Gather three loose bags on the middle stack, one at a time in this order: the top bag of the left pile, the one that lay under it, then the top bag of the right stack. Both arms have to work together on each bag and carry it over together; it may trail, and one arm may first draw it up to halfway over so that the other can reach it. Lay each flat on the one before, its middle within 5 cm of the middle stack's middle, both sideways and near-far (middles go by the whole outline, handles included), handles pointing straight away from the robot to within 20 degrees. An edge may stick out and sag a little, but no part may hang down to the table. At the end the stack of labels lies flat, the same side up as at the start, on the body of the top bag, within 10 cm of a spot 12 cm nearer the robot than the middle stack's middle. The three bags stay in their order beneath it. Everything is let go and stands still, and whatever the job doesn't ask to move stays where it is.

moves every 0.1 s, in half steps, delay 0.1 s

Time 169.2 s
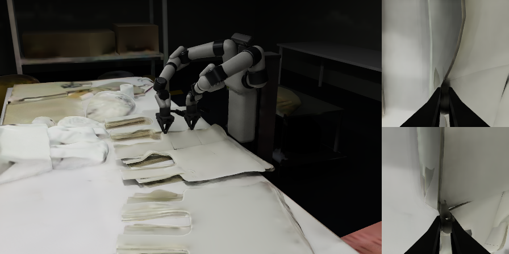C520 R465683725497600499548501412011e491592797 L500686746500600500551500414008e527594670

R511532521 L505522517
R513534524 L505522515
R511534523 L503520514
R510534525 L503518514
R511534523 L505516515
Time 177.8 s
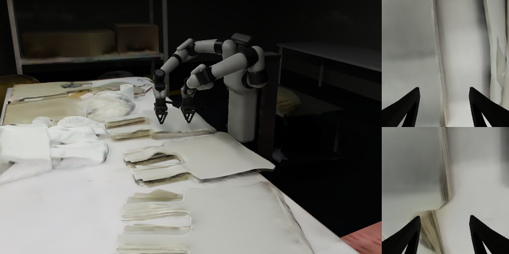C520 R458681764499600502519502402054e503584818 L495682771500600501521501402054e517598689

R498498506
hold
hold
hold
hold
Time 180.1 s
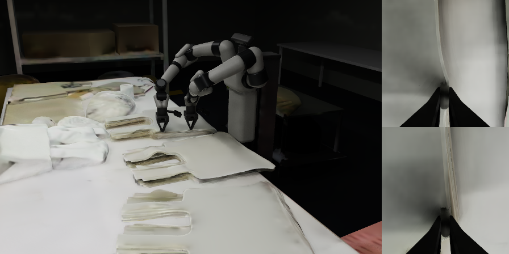C520 R459695766499600500518501402009e501591818 L499695774500600500522500403008e515606693

R501504496500498500492 L499504496500498500492
R501504498500498500492 L499504496500498500492
R501492498 L499490497
R499478497 L499478497
R497468497 L495470496
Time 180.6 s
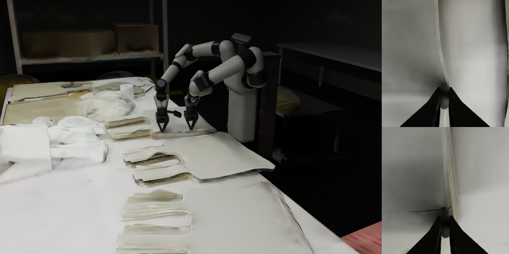C520 R459695766499600501519501402008e501591817 L499695774500600501522501403008e515605693

R497464497 L495466496
R501466496 L494466498
R501466498 L494466498
R499466497 L494466498
R501474496 L495474496
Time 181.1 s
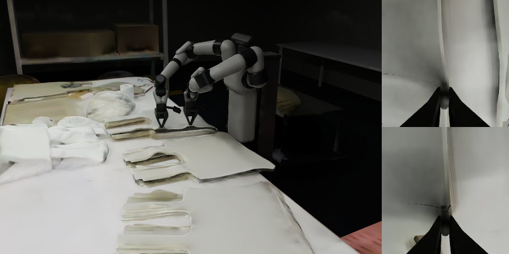C520 R458688765499600501519501402008e502587818 L498688774500600501523501403008e516601691

R499474496 L494474498
R499470496 L495472496
R497466497 L491466497
R497464497 L491466497
R497466497 L492466497
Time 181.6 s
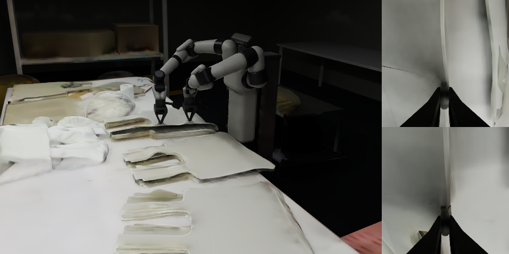C520 R457682764499600501520501402008e503585818 L497682773500600501523501403008e516598689

R498466495 L492466497
R498466495 L491466497
R499474497 L492474497
R499476497 L492474497
R499472497 L494470498
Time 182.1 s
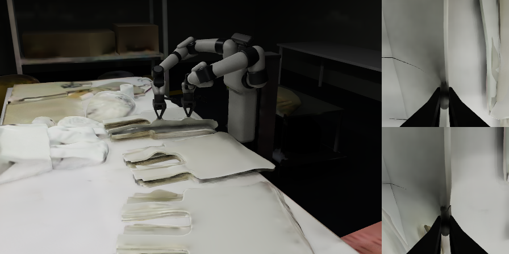C520 R456675763498600501520501402008e504582817 L496675772500600501523501403008e517595688

R497468497 L491464497
R496466494 L489466494
R496466494 L491466495
R495466496 L491466497
R495468496 L491466495
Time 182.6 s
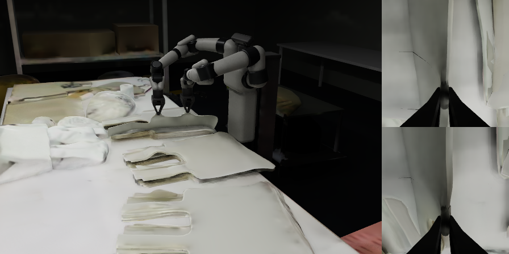C520 R454668762499600500519501402008e505579817 L494668772500600501523501403008e518592686

R499476497 L494476494
R501486498 L498488495
R502494501 L499496497
L499496497
L499496497
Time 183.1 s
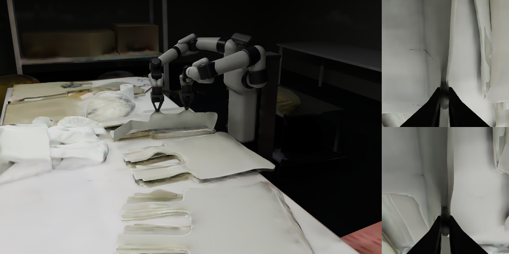C520 R453664762499600500518501402008e505578817 L493665771500600501523501403008e518591686

L499496497
hold
hold
hold
hold
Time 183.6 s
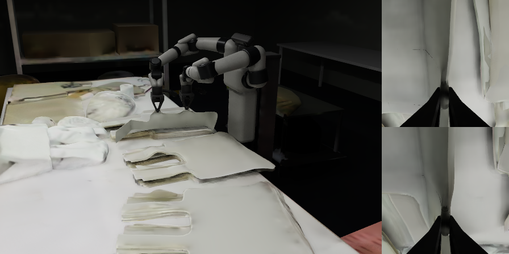C520 R453664762499600500519500402008e505578817 L493664771500600501523501403008e518590685

hold
hold
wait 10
R504498489 L504496489
R508494477 L508494477
R507492469 L508494471
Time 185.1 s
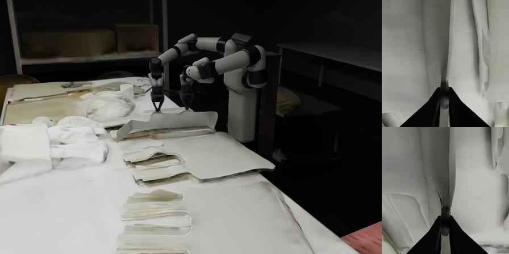C520 R454663762500600500519500402008e505578817 L494664770500600501523501403008e519590684

R508494467 L508494471
R509496469 L508494471
R509496469 L510494472
R509496469 L508494471e518478481
R507498475 L508496477e516480486
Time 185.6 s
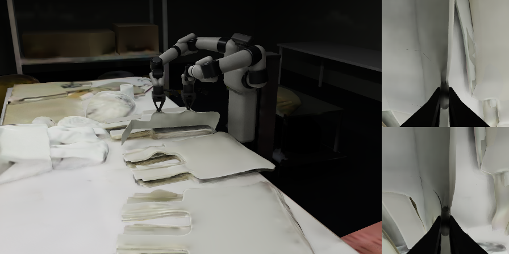C520 R456661754499600500519500402008e504577815 L496662763500600501523500403008e523587678

R507498475 L508498477
R510500474 L511500474
R510498467 L511500470
R510498467 L511502470
R510500467 L511502470
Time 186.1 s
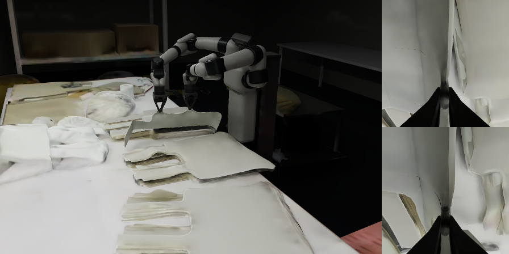C520 R458660748499600500519500402008e503577812 L498660757500600501523501403008e527584673

R509500469 L513500471
R509500469 L513500471
R507498475 L508502477
R507500475 L508504477
R508502473 L510504474
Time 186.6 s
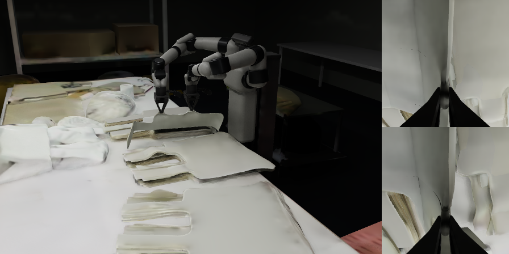C520 R460659741500600500520500402008e501577809 L500659750500600501523501403008e532582668

R510502467 L513504471
R510502467 L513504471
R509502469 L510504472
R509502469 L511504470
R508500467 L511504470
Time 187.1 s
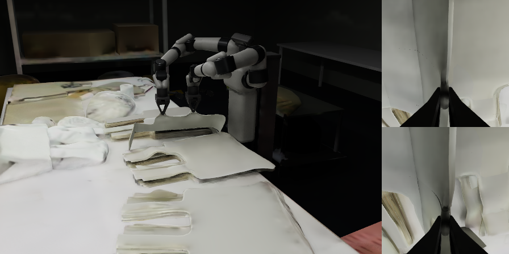C520 R463660735500600500519500402008e500577806 L502659743500600501523501403008e537580663

R506500472 L511502476
R506500472 L509504476
R506500472 L510504474
R508500467 L511504470
R508500467 L511504470
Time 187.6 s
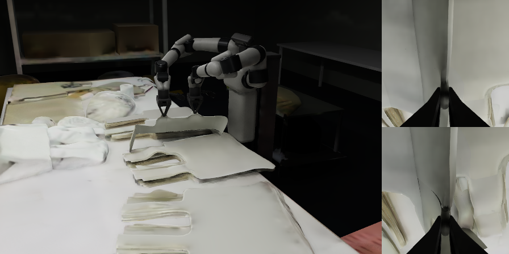C520 R465660728500600500520500402008e498577803 L505659737500600501523501403008e542578659

R507502469 L511504470
R509502469 L511504470
R507502469 L511504470
R505500474 L509504476e522482497
R506500472 L509504476e523480500
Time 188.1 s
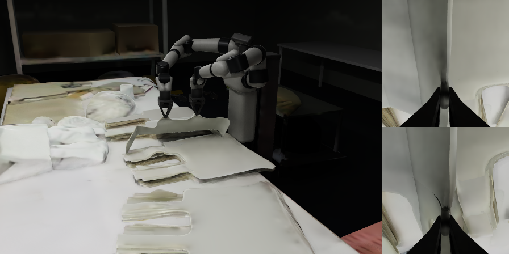C520 R467660721500600500520500402008e496578799 L507659730500600501523501403008e549577656

R506500472 L509500476
R506500466 L510502472
R508502467 L513504471
R507504469 L513504471
R509504469 L512504472
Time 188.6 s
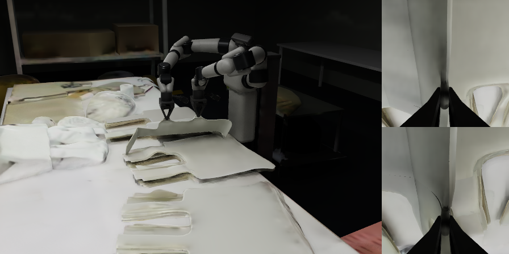C520 R469660715499600500520501402008e494579794 L509659723500600500523500403008e556573655

R507504469 L512504472e527482501
R505502474e490516486 L511504476e524482504
R504502472e490516486 L509502476
R504502472 L510502474
R510504467 L513504471
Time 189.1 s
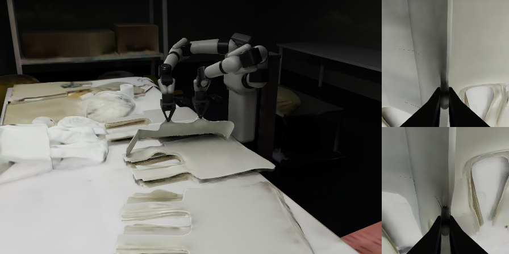C520 R472660708500600501520501402008e492581790 L512659717500600500522500403008e562570654

R506502466 L510502472
R505502468 L512504472
R507502469 L512504472e524486504
R507502469 L512504472e523486506
R503502474 L508502477
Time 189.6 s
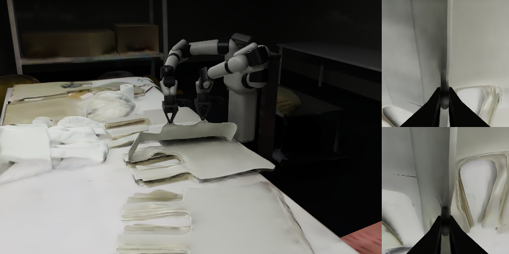C520 R474660701500600501521501402008e491583785 L514659710500600500523501403008e569569653

R504500472 L509504476
R506502470 L511504474
R508502467 L513504471
R508500467 L514504473499500497492
R508500467 L515506471
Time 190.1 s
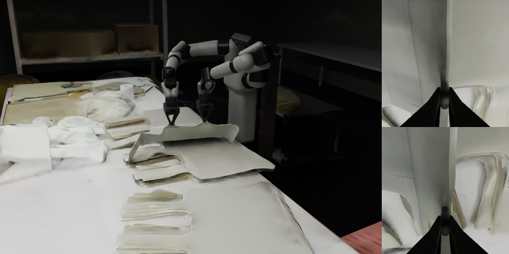C520 R476660695499600501521501402008e490584780 L516659704500600500522500403008e575568653

R508500467 L515506471
R508502467499502502492 L515504471e523492506
R506502472 L512504479e516490508
R504500472 L510502478498498499492
R504500472 L511502476
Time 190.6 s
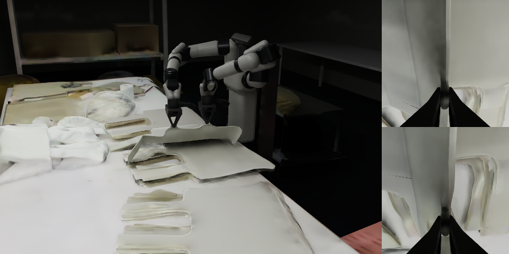C520 R479660688499600501521501402008e490585774 L519659697500600499523499403008e580566654

R508500467 L515504471
R508502467 L515506471
R508502467499500502492 L514504473499498497492
R510502467 L514504473
R508500467 L515504471
